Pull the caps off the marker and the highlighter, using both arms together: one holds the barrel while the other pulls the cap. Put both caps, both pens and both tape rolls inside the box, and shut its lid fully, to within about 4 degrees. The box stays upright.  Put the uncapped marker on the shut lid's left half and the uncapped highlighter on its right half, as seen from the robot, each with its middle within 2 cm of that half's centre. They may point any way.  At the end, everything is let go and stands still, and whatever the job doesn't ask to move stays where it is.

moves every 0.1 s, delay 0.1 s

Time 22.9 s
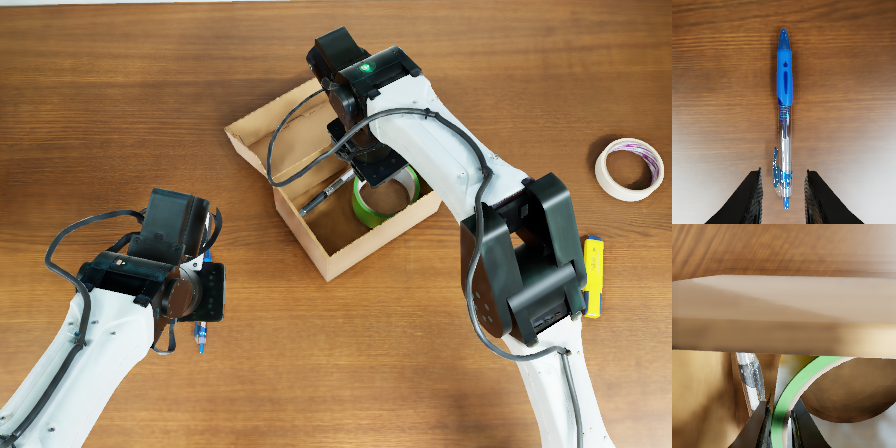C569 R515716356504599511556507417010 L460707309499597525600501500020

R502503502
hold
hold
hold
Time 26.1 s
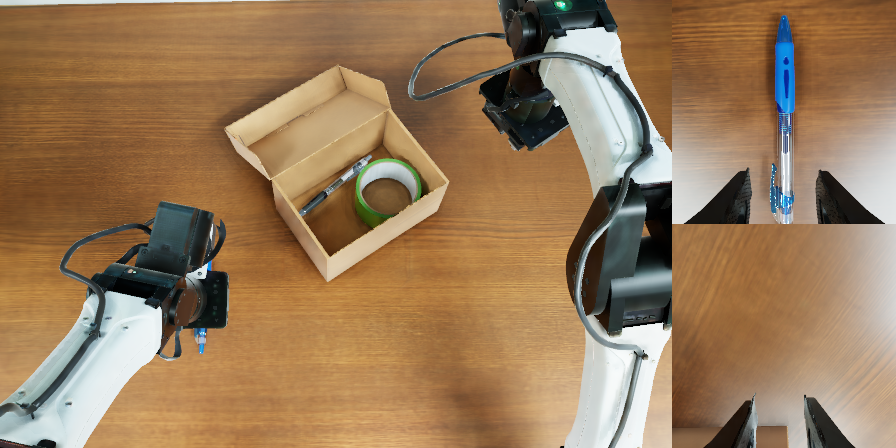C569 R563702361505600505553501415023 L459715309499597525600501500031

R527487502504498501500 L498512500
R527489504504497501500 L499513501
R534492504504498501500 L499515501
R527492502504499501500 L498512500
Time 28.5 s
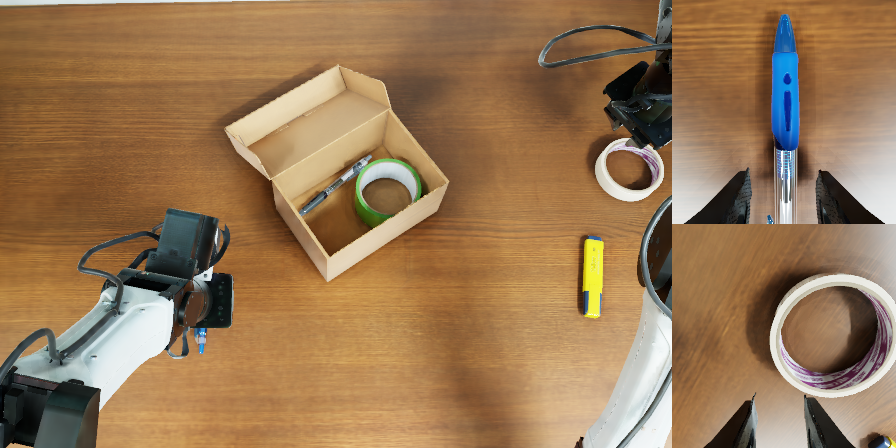C569 R602708366505599509554505416023 L459724311499597525600501501031

R499495504
R499496503
R500497502
hold
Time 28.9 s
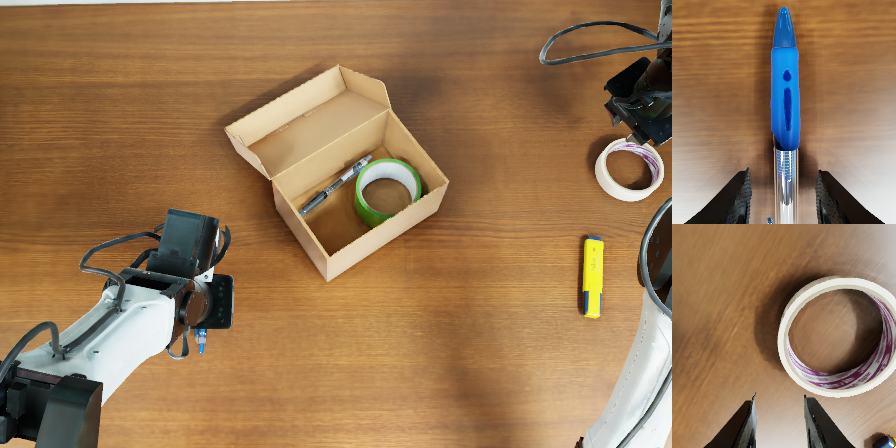C569 R602707367504599511554507416023 L459725311499597524600501500031

hold
hold
hold
R500501499499499500516 L500500501500500500469
R500501499499499500516 L500500501500500500469
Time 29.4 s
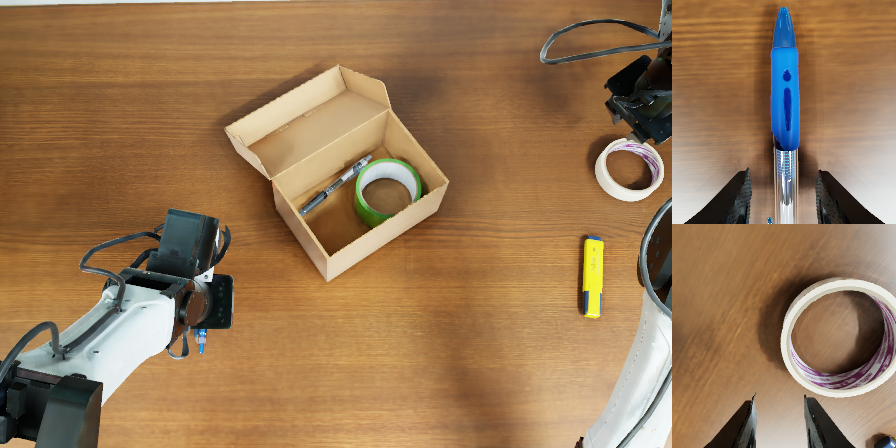C569 R602706367504599511554507416027 L459725311499597525600501500021

R500501500500499500508 L501500501500500500490
L501500501500500500491
L501500501500500500491
hold
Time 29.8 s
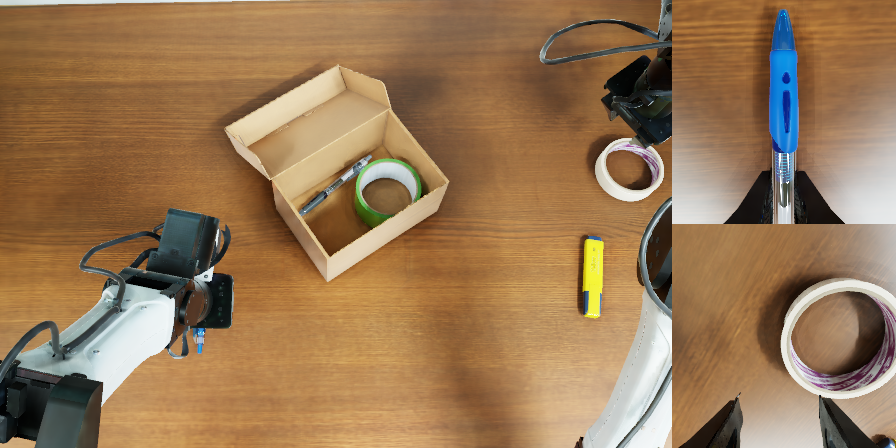C569 R602707367504599511555507417038 L459725311499597525600501500010

L502491504
L502483507502500499491
L505468509503501499491
L508457510504503500491
L509450512506503500491
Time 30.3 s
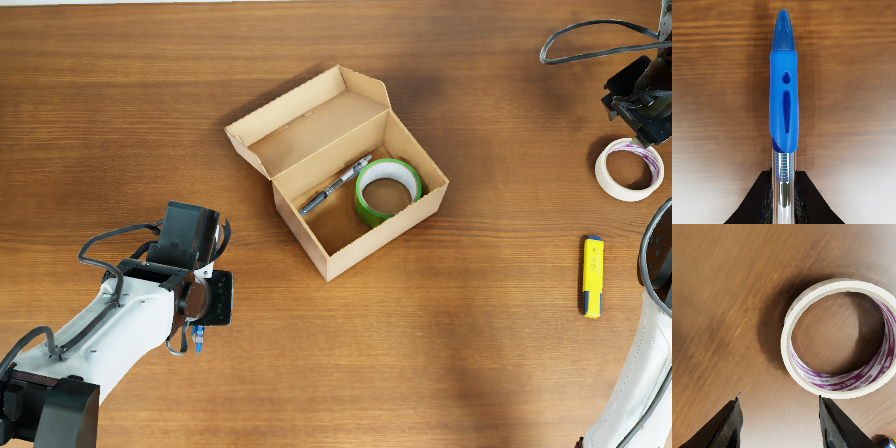C569 R602707367504599511555507417038 L459721311498598521600502500010

L516451518507507501491
L521455520506511502491
L524457521505514503491
L517468516504510503491
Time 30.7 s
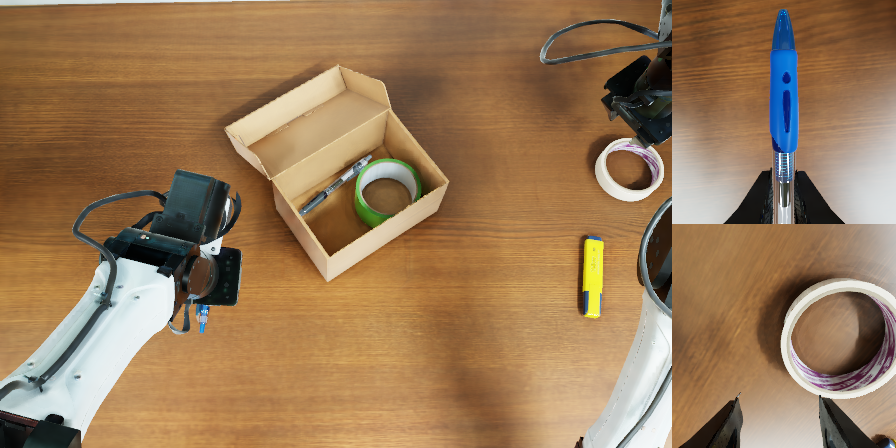C569 R602707367504599511555507417038 L464708316500597524600502492011

L516472515503511504491
L518472515502512506491
L523466520503515507491
L516473517504511506491
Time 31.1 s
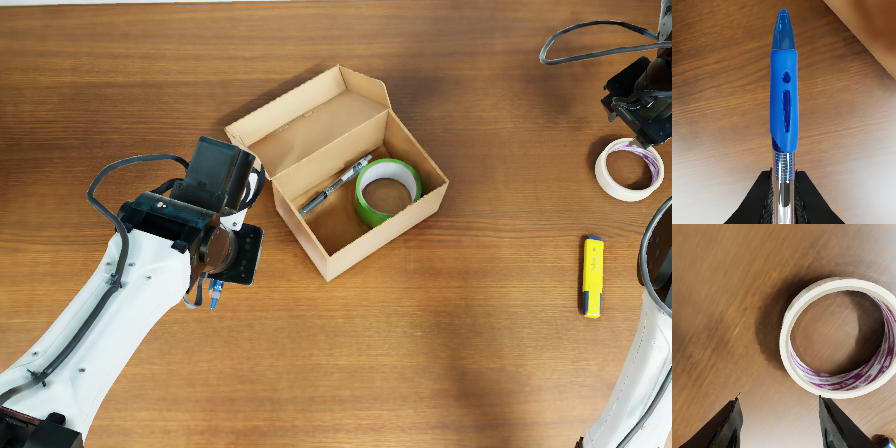C569 R602707367504599511555507417038 L470701320501597525598503482011

R500502499 L515474516504511506491
R501506498499501500500 L516473516502512507491
R501508498 L523467521503515507491
R501505501 L516474516504512506491
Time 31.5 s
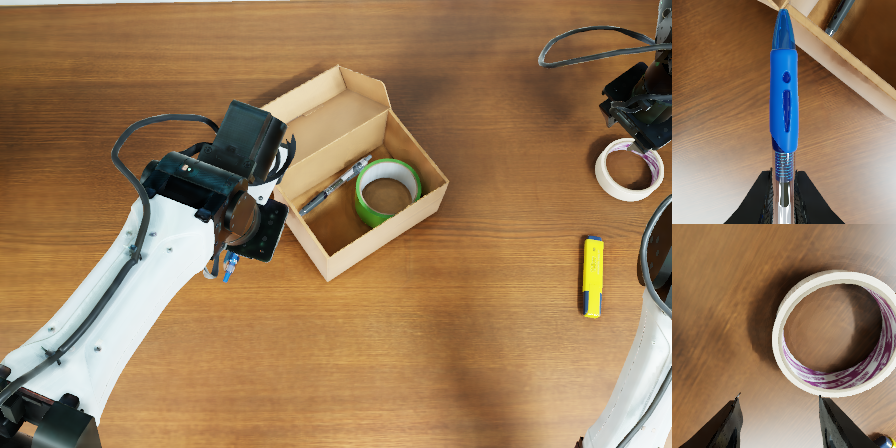C569 R601708366503600509555505416038 L477693325501597525595507469011

R502507502 L518479517504512506491
R503507504 L521482519503514507491
R503508505 L526481523503516508491
R503509504 L528487524503517508491
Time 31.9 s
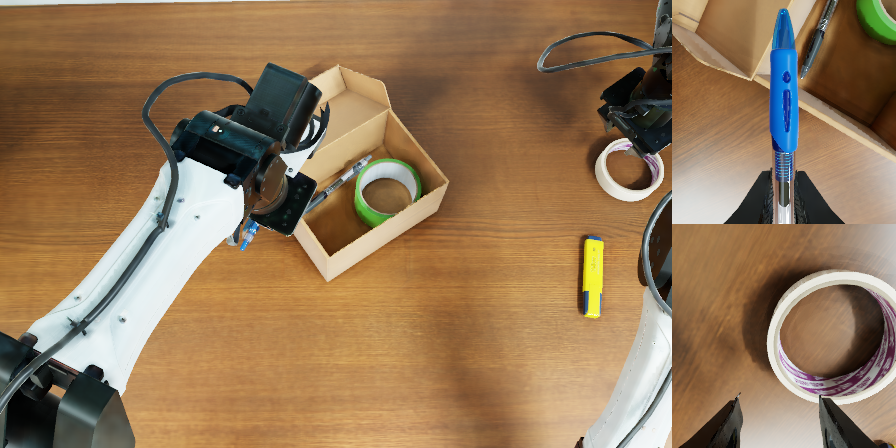C569 R602711365503600508554505416038 L486685333501596527588512455011

R503511504 L530492526503517508491
R503514503 L531497526503517508491
R503515503 L531501526503517508491
R502516502 L530502525503516508491
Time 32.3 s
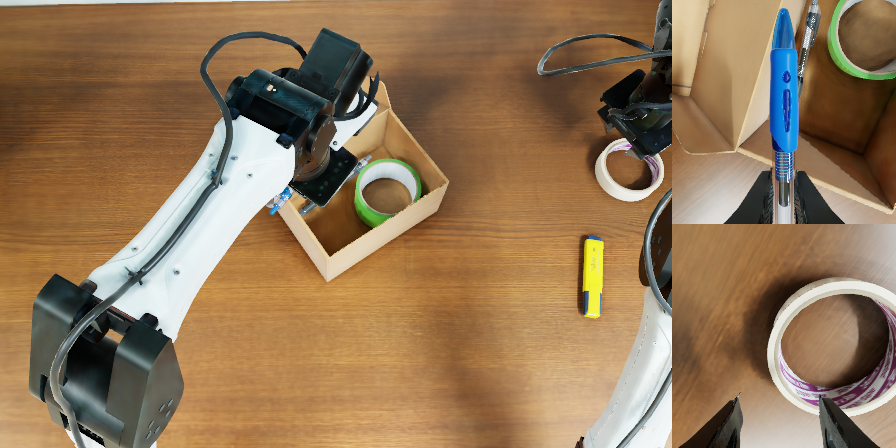C569 R602713366504599510554506416038 L497685342501596528579517440011

R502518502 L530503526503516508491
R502516502 L520501517503512507491
R502517502 L512513511502510506491
R502519502 L507522508501508506491
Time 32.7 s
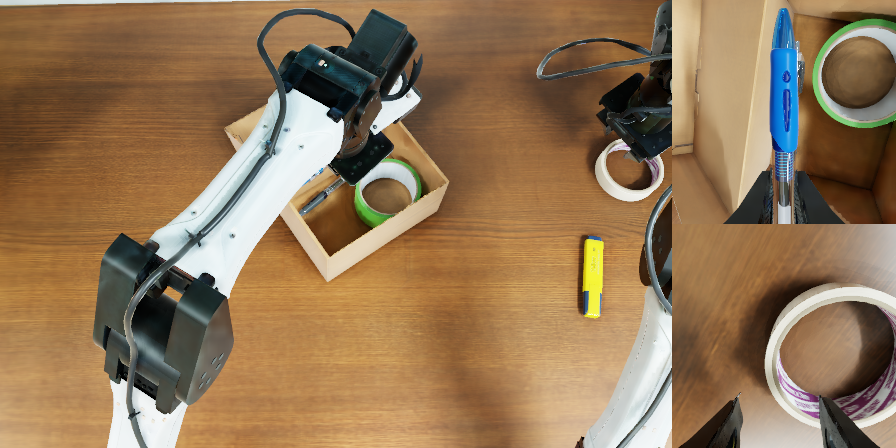C569 R603715366504599510554506416038 L506688349500596528569520430011

R502519502 L506529509501508506491
R502520501 L499538504499505506491
R502520502 L491542498498503506491
R502519502 L486541494498501506491
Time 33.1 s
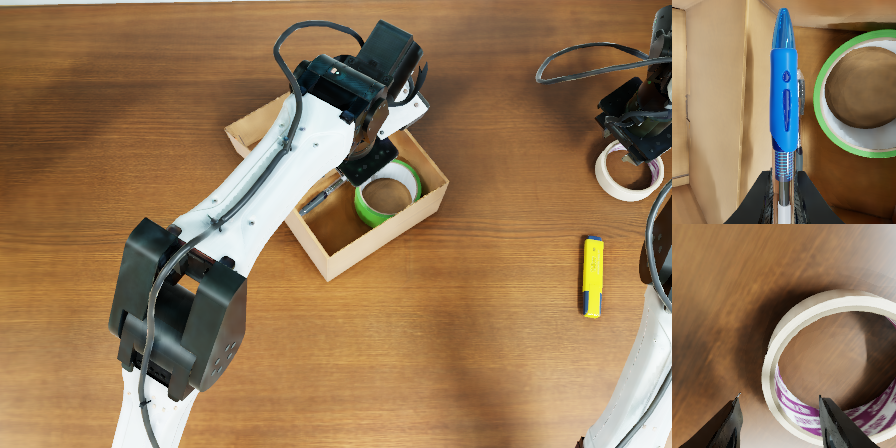C569 R603717366504599510554507416038 L508696353501596530563523426011

R501516501 L487530494498500505491
R501515501 L486524496499500504491
R501514502 L486520500500499503491
R501515501 L484520499500499504491
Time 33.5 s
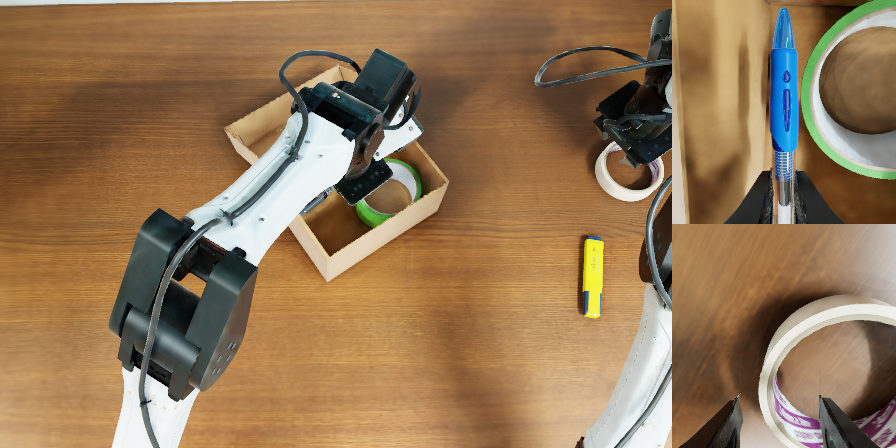C569 R604720366504599510554506416038 L507707351500596528561522424011

R501515501 L485517500500498503491
R501514501 L487516499499499503491
R501513501 L488513499499499503491
R500512503 L490513499500499503491
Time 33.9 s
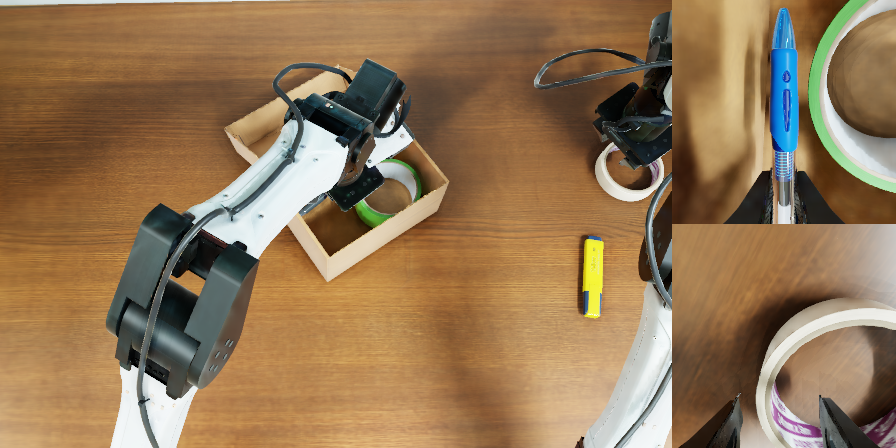C569 R604721366504599510554506416038 L505712352499596528561523424011

R500511504 L492513499
R499511506501500500500 L493514499
R499509508 L494514499500500503491
R499507507 L493512498
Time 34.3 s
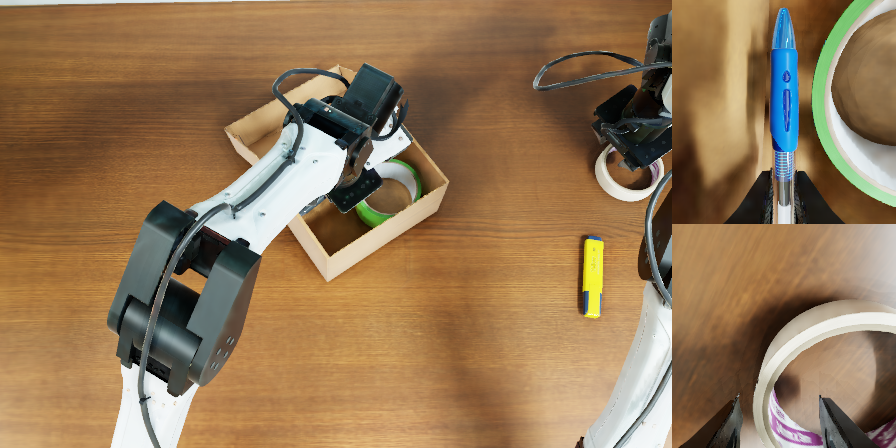C569 R604723367504599510554506416038 L505715352500596529561523425011

R498507505 L492509497500499503491
R498507505 L492506498500499503491
R498508505 L493505498500499503491
R498508505 L493504498500499503491
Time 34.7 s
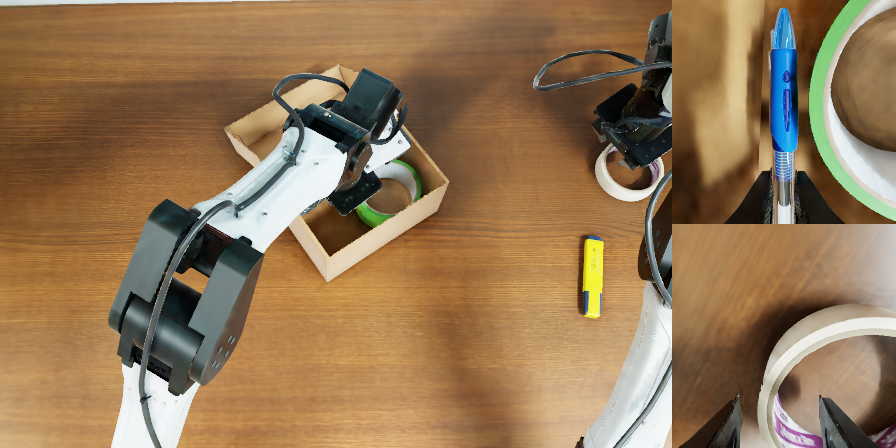C569 R604723367504599510554507416038 L505716352500596529561523424011

R498506504 L493504498
R498502504 L493503499
R498499504 L496501500
R499497504 L497499501
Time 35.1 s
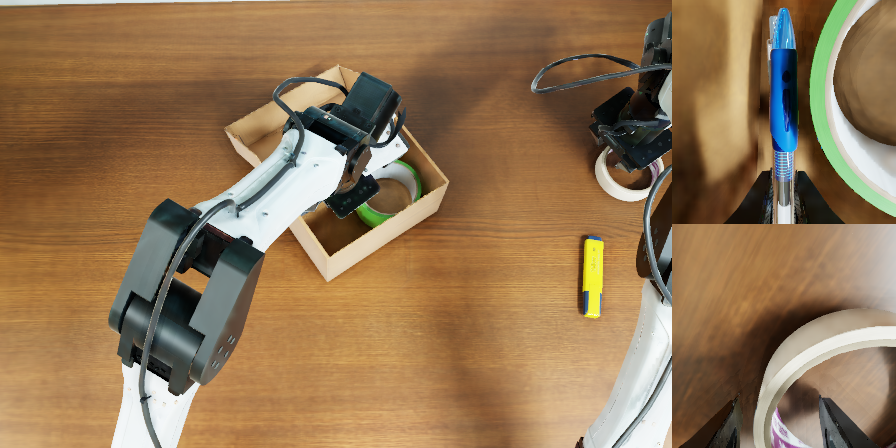C569 R604725367504599509554506416038 L504717352498596529561524425011

R500497504 L498499501
R500497503
R500497503
hold
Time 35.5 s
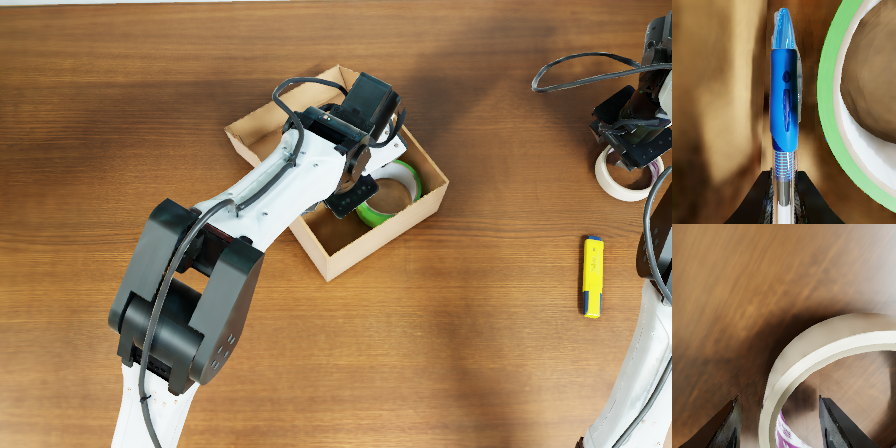C569 R604725368504599510554507416038 L503717352497596529561525425011

hold
hold
hold
R500500500500499500462 L501497500500500499514
R500500500500499500462 L501495501500500499510
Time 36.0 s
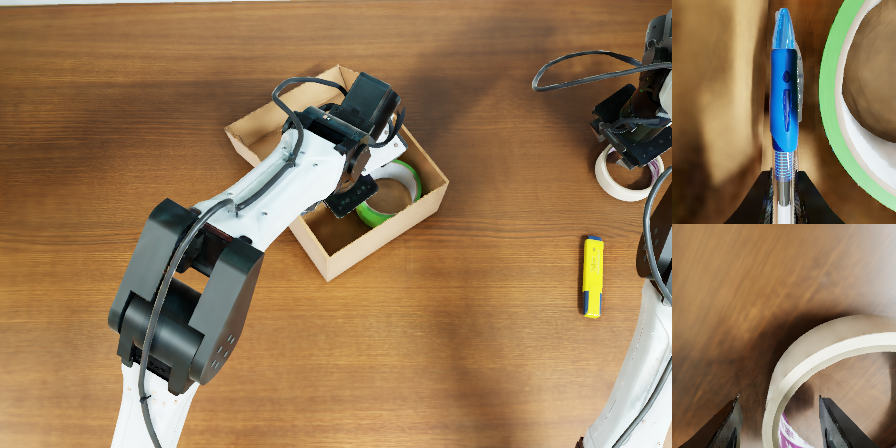C569 R604724368504599511554507416027 L503717352497596529561525425011

R500500500500499500485 L506481502501501499507
R500500499500499500491 L512466503
R500500499500499500491 L514465506503501497500
R500495501500500500491 L518457509505501496500
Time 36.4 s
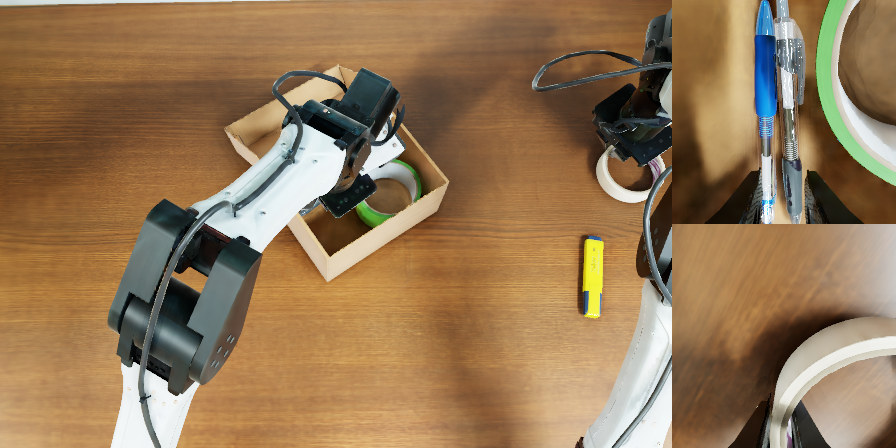C569 R604724368504599511554507416009 L502714351495596527561524424020

R501490502501500499491 L516453502503501497500
R501486504 L520443503504501497500
R501488502 L520452504505501496500
R496472502501499499491 L508450502505499496500
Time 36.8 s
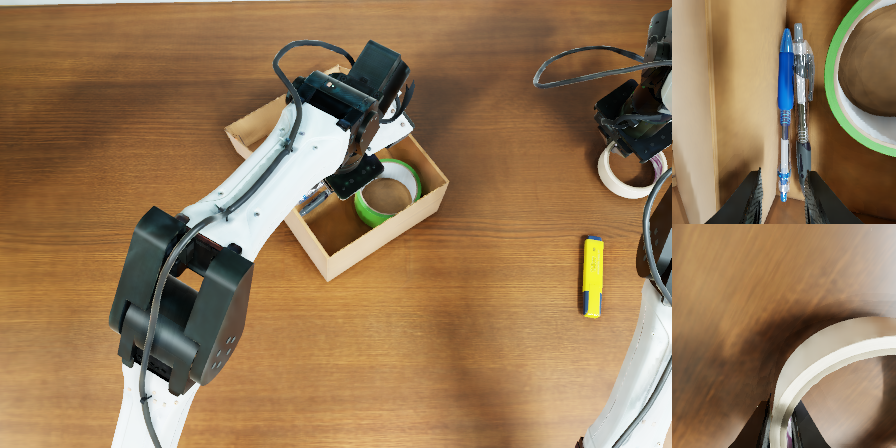C569 R605723369504599512554508416009 L504705352495596526560524424020

R491458499501498500491 L492446498502497497500
R480458497501497500492 L479452496502496496500
R471461496503496499492 L471460498504495494500
R465463493503496500492 L462472494502496495500
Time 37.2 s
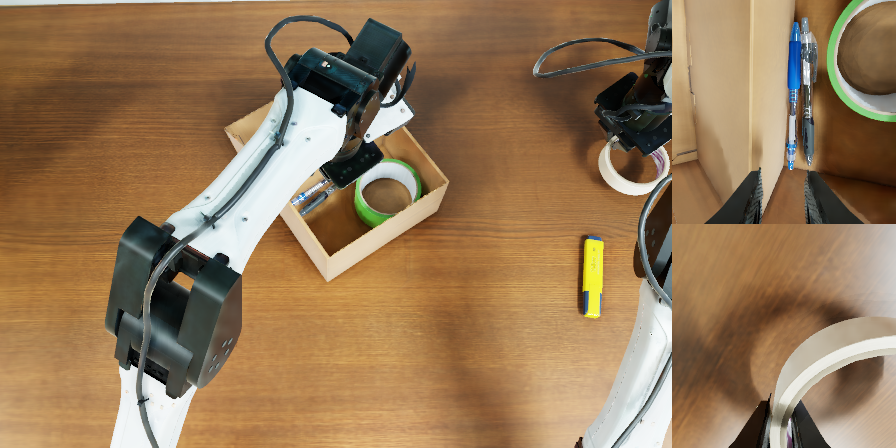C569 R601717368503600509555506417009 L501694351494597525562524425020

R471466490502497500492 L471482492501498496500
R472468488502498500492 L474488491500500495500
R471471487502499500491 L473490489500501495500
R465469487502498500492 L466488488500500495500
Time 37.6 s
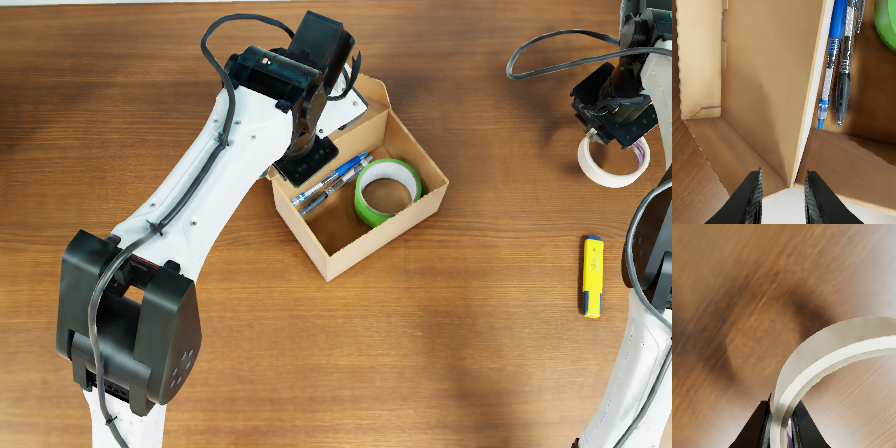C569 R591711368502599511560507420009 L487693349493597524566523428020

R471471489 L475485492501500495500
R471470489503499500492 L476484493501501494500
R471470487502499500492 L474486492501501494500
R466468485502499500492 L467487490501501494500
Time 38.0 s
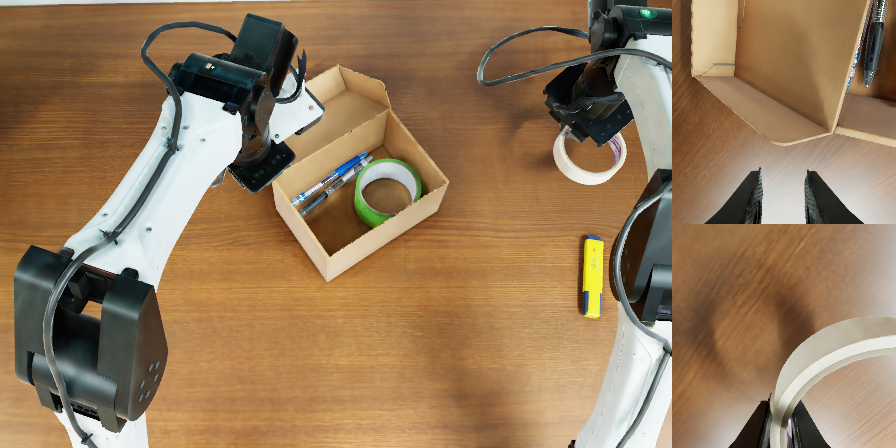C569 R581706366501599512563508423009 L475693347494597522568520430020

R474472488 L478486493502501495500
R474470489504499500492 L479486493502502495500
R473469489503499500492 L477488493502502495500
R467466487503498500492 L468488491502501494500
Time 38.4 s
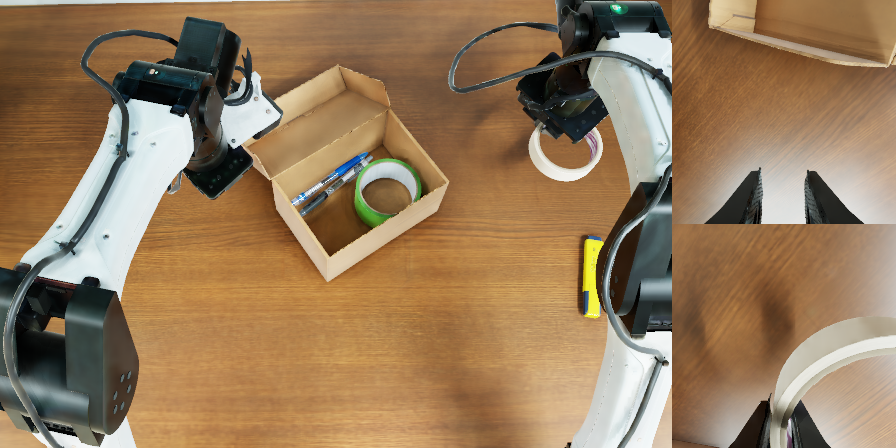C569 R571701365500599513565510425009 L464692344495598520570518431020

R474469491504499499492 L478487494503501495500
R474464496507499500492 L480486494503502495500
R474459497508500500492 L478488494502502495500
R469453497509499500492 L469488493502501495500
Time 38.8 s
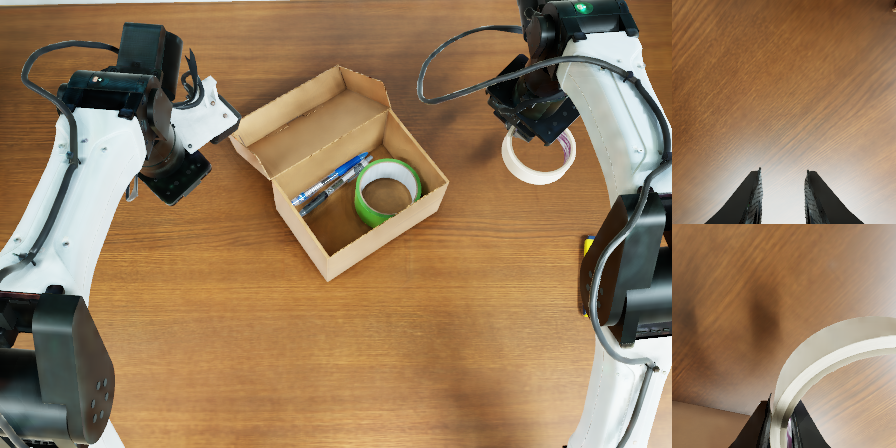C569 R561698362499599512568509428009 L453692342496598519572516433020

R475456498509499500492 L477488494502501495500
R475458497508499500492 L478488493502502495500
R475461494507500499492 L477488492502502495500
R470461493507499499492 L469488491502501495500
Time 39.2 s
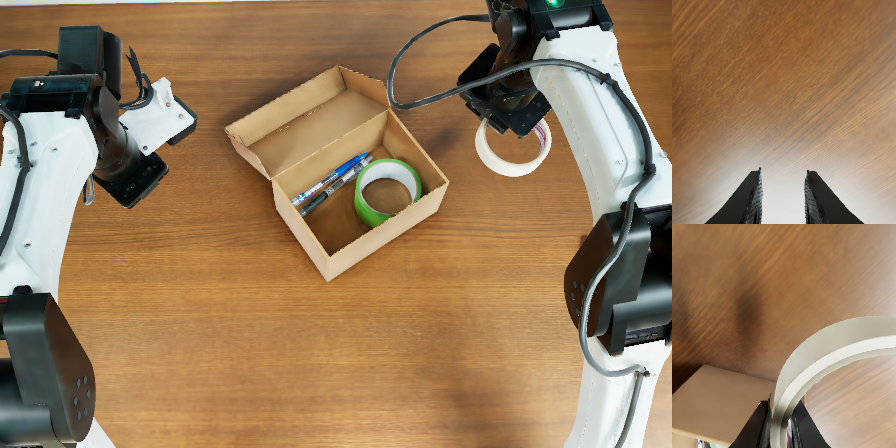C569 R550691362498599516571513431009 L441692341497598518575514435020

R476467493506499499492 L480488492502502495500
R477469494506500500492 L480488493502503496500
R476470493505500500492 L477488494503503496500
R470470492505499500492 L468488495503501496500
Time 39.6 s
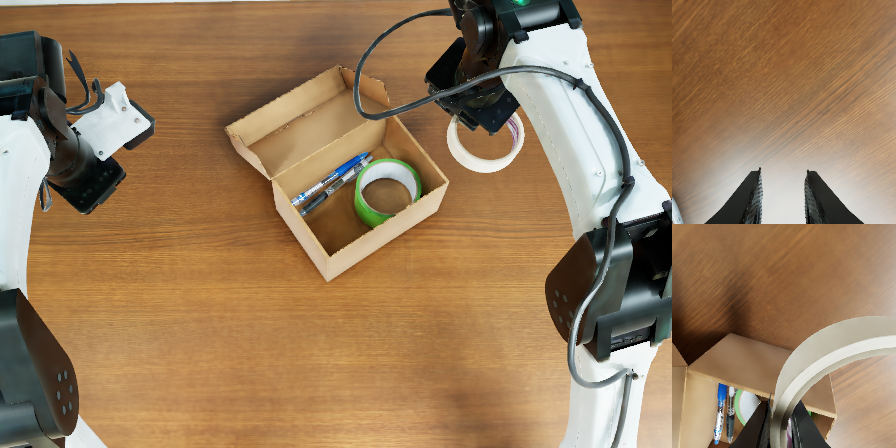C569 R540685360496598518573515434009 L430692339498598518576513437020

R476477494505499499492 L478488498503502496500
R475488494503499499492 L479489501504502496500
R474496493501500498492 L476491504505502496500
R468499493501499498492 L466494504504501496500
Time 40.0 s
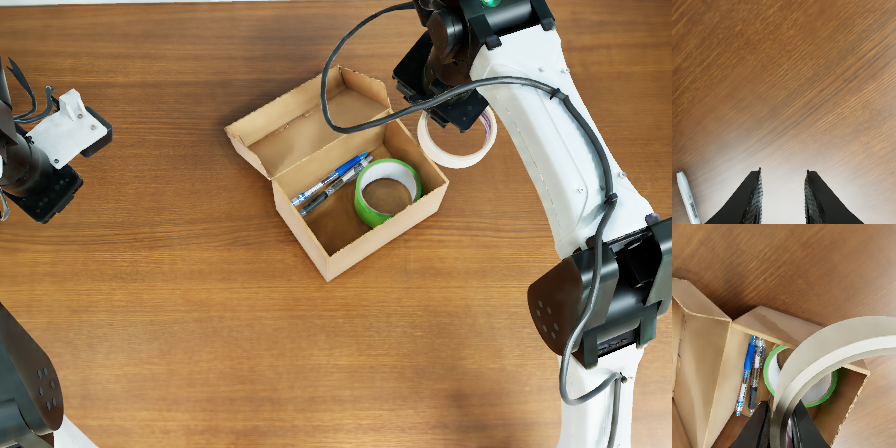C569 R530679358494597522576519437009 L418691336499598518578512438020

R475502494 L476496504503502496500
R477508494500499498492 L478501503502502496500
R477511495501500498492 L476503502502502496500
R472514494501499498492 L468505501501501496500
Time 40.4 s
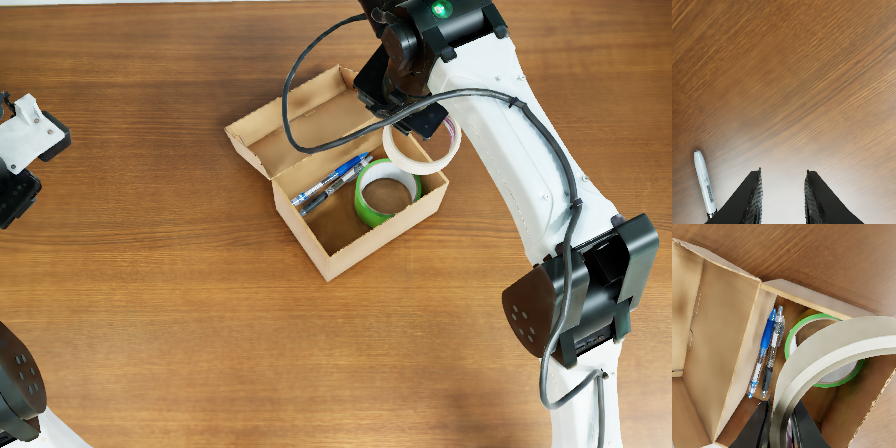C569 R519680356493597522578519440009 L407693335499598518579512440020

R477513495 L476503502501501496500
R481520495498500497492 L477503502502502496500
R484524498498500497492 L475503502502502496500
R480527499499500497492 L467505501502501496500
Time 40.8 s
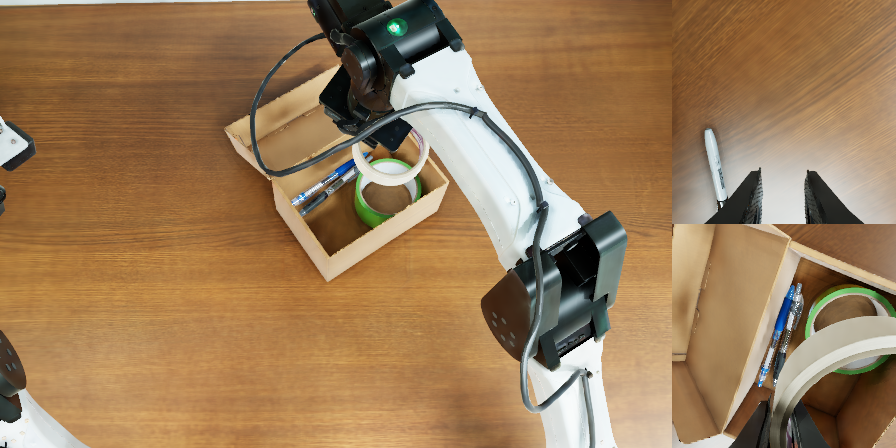C569 R511684354492597521580519443009 L398696333500599517581510442020

R484519498 L476504502502501496500
R497524498497501496492 L476504502502501496500
R509530500495502494492 L474504502502501496500
R516540500493502493492 L467506502503500496500
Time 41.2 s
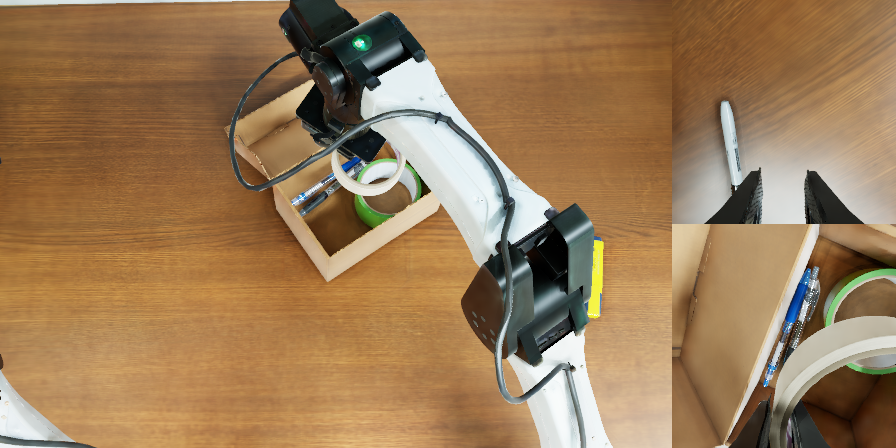C569 R504692353493598518581517444009 L385700331502599515582507444020

R515537499493502493492 L475505501502501497500
R520533499494502494492 L480503503502501497500
R522527501496502495492 L484500505503502497500
R523524501497502496492 L483501505503501497500
